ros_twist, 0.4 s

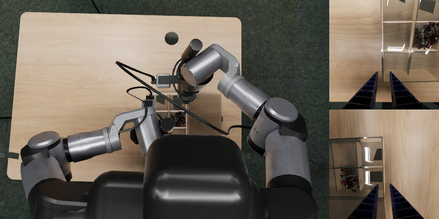R 369 -23 49, -9 27 -96, 100 4 -8, 25. L 209 66 52, 6 -1 -100, 4 -100 1, 25. Camera 90 21 1403, 16 0 -99, 3 -100 0

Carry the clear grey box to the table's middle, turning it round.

right_twist: {linear: {x: -0.001, y: -0.003, z: -0.024}, angular: {x: 0.00, y: 0.01, z: 0.01}}
right_gripper: {position: 0.000}
left_twist: {linear: {x: -0.002, y: 0.000, z: -0.022}, angular: {x: 0.00, y: 0.00, z: -0.01}}
left_gripper: {position: 0.000}
